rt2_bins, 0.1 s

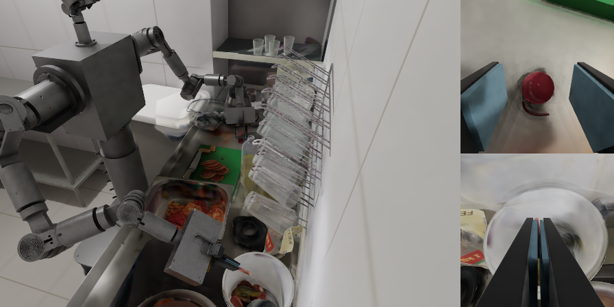R 633 -443 242, 85 7 -53, -3 -98 -18, 1. L 455 388 39, 17 -47 -87, -94 -35 0, 46. Camera 726 -793 888, -21 75 -63, 96 27 0

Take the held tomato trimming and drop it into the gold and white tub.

0 129 128 126 128 128 128 255 128 128 127 128 128 128 112
